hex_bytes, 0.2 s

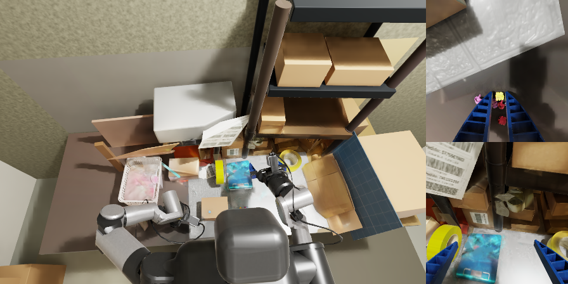R 222 1011 447, -22 55 81, 97 3 25, 102. L -185 1280 245, 0 100 0, -33 0 -94, 18. Camera 1300, -1 87 49, 100 1 0

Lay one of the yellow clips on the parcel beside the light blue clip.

8008008008008008000007FA7F8821800800800D28
